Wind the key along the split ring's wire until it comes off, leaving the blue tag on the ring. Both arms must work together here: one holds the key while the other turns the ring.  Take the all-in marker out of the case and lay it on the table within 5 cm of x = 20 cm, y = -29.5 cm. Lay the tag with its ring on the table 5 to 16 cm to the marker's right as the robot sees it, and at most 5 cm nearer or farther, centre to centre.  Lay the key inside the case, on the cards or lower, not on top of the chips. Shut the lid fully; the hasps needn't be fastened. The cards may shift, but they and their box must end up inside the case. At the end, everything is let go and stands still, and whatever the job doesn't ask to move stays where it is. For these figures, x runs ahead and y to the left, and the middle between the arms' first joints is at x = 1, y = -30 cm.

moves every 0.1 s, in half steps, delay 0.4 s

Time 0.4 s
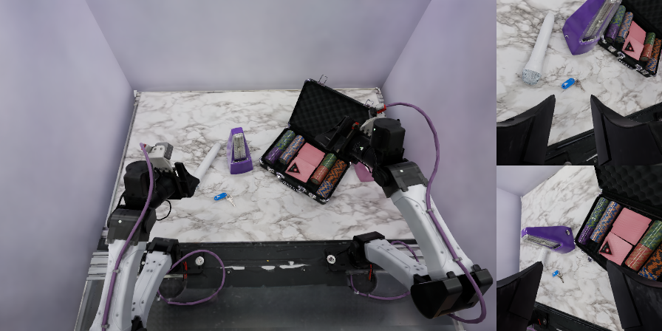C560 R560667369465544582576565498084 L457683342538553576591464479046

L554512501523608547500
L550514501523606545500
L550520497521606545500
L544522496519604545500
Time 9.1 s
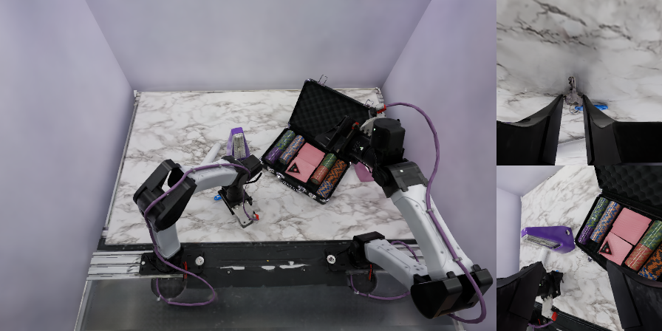C560 R560667369465544582576565498084 L484735347499600495416497446025

R422536436520424495481 L557408511557472441490
R418532434524420495492 L559422517559468439490
R420534434524420497500 L566426526561466437490
R422534434524420497500 L572418532562464432490
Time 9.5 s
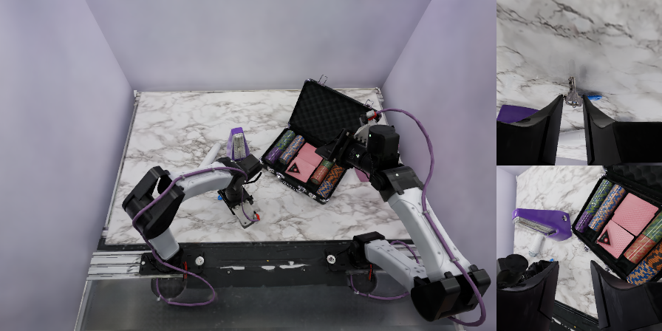C560 R556676364455548575578563507036 L487728347509599505418510444025

R420536436522420499500 L576406538566464426490
R418542436522420499500 L576398540568462422490
R407544445520422499500 L574392540570460420490
R397550452520424499500 L572384540569460416490
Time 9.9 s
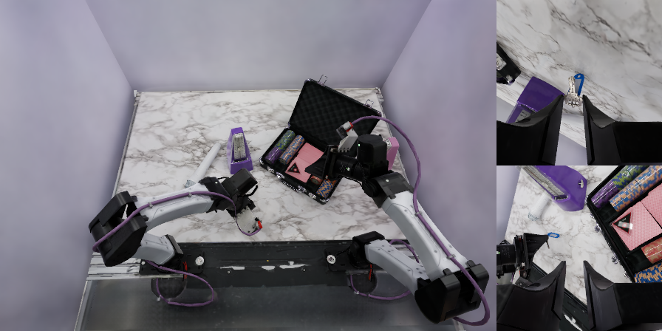C560 R545684354433548557572559535022 L492720344530590530429542443025

R399532480518444503500 L564384539562464420490
R406514507516466505500 L554390537554466427490
R429490524517484509500 L540402534541470440490
R444472531519492511500 L530412526533476448490
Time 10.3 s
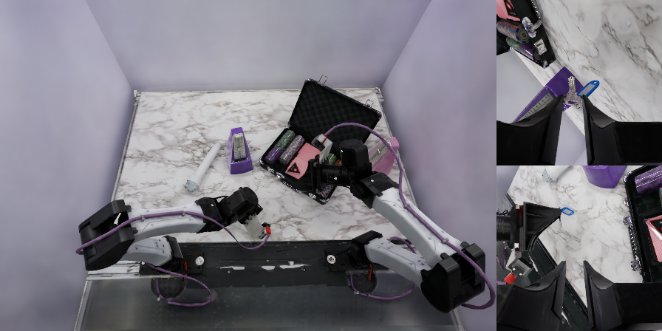C560 R533692345418548531556555562022 L500715344546568557449573454025

R462462532517498511500 L519426521522482457490
R473462528515500511500 L513440515516488467490
R481466519513500509500 L509452512511492475490
R485470515508500508500 L508460508509494479490
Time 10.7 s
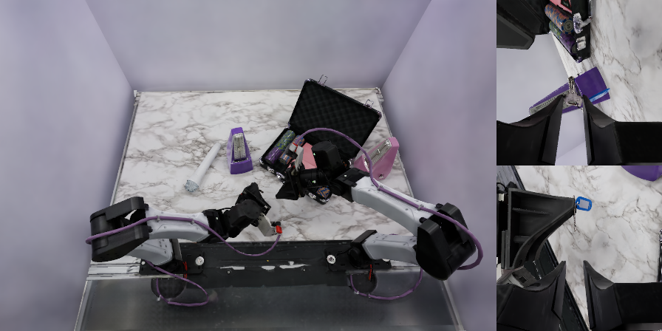C560 R521701342415551514544554572022 L507708347552542574472591468025

R487474513508500508500 L508464506507494484490
R487474511506500508500 L506466506505496486490
R487476511506500506500 L506472504505496488490
R490482507 L506476504503498490490
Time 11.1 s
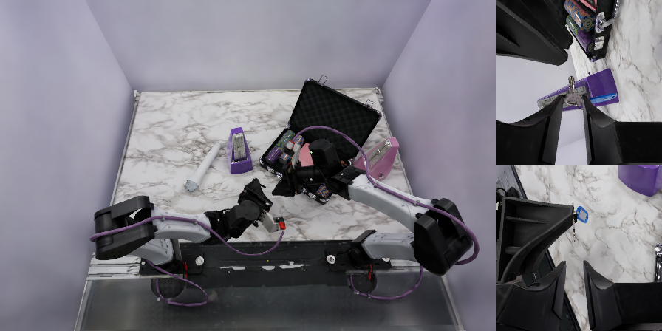C560 R519700344414548516543552574022 L508704348553533579482595473025

R494490504 L506480504502498492490
L506486502
R502504498 L506488502
R502504498 L506488502
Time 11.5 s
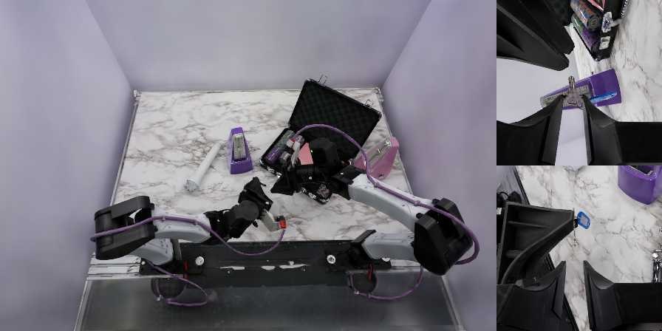C560 R517697345413546517541551576022 L508702349552529580486596475025

R502504498 L506490500
R502504498 L504494500
R502504498
R502504498
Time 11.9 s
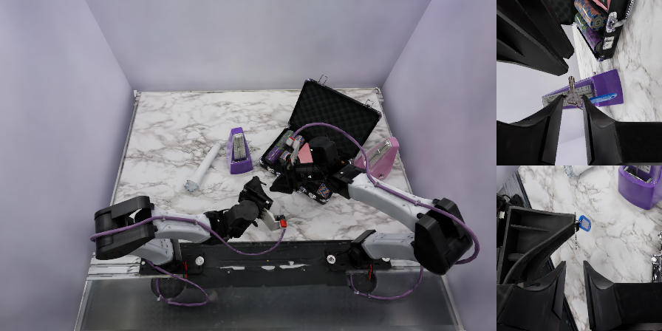C560 R517696346412545517541551576022 L508701349552528581487596475025

R502504498
R502504498
R502504498
R502504498
